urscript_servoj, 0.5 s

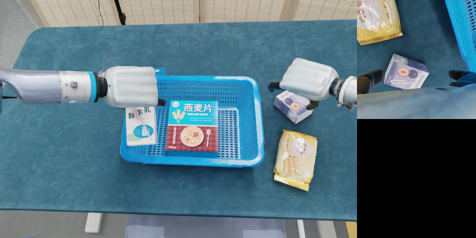R joints 16 -98 81 -72 -53 -44 -110, 450 -211 122, 12 7 -99, 45 89 12, 87, tips -11 78 134, -20 151 140, -24 80 87, -36 83 68, -53 81 63. L joints -32 -55 -41 -107 -10 -21 148, 366 156 197, 21 13 -97, 17 -98 -9, 61, tips 4 85 128, 19 137 143, 23 75 89, 35 81 71, 51 82 61. Camera 3 -1 712, 53 10 -84, 8 -99 -7
servoj([0.2876, -1.7028, 1.4132, -1.2553, -0.9253, -0.7666, -1.9149]) # right
rq_move(45) # right
set_thumb([-0.011, 0.078, 0.134]) # right
set_index([-0.020, 0.151, 0.140]) # right
set_middle([-0.024, 0.080, 0.087]) # right
set_ring([-0.036, 0.083, 0.068]) # right
set_little([-0.053, 0.081, 0.063]) # right
servoj([-0.5517, -0.9521, -0.7146, -1.8647, -0.1723, -0.3588, 2.5895]) # left
rq_move(106) # left
set_thumb([0.004, 0.085, 0.128]) # left
set_index([0.019, 0.137, 0.143]) # left
set_middle([0.023, 0.075, 0.089]) # left
set_ring([0.035, 0.081, 0.071]) # left
set_little([0.051, 0.082, 0.061]) # left

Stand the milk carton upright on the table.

servoj([0.2737, -1.7463, 1.4620, -1.2519, -0.8992, -1.0204, -2.2305]) # right
rq_move(143) # right
set_thumb([-0.008, 0.092, 0.122]) # right
set_index([-0.021, 0.133, 0.141]) # right
servoj([0.1299, -1.0440, -1.0286, -2.1692, 0.0171, -0.2597, 2.9709]) # left
rq_move(214) # left
